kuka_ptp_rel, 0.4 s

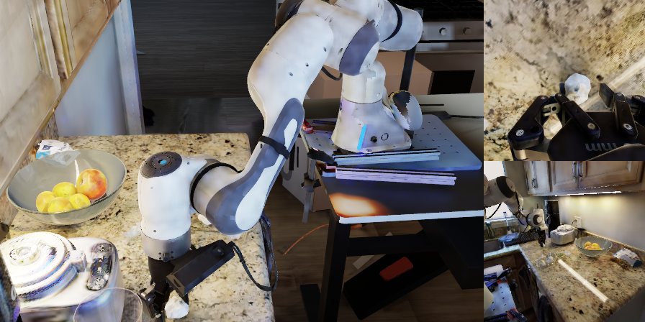R joints 59 64 -20 -72 25 134 79, 527 519 24, 0 0 -100, 73 69 0, 59. Camera 468 1233 796, -10 -85 -51, -99 11 0

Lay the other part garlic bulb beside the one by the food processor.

PTP_REL {A1 1.98, A2 -9.62, A3 -1.84, A4 -6.93, A5 -2.32, A6 -3.20, A7 0.53}
